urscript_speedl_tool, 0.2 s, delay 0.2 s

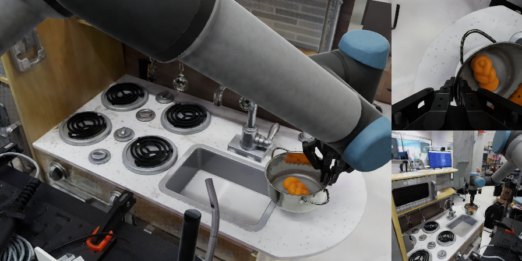R 266 610 603, 0 100 0, -99 0 13, 6. Camera 701, 0 63 77, 100 0 0

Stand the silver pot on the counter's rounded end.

speedl(in_tool([-0.015, -0.057, 0.000, 0.00, 0.00, 0.00]), a=5)
rq_move(254)
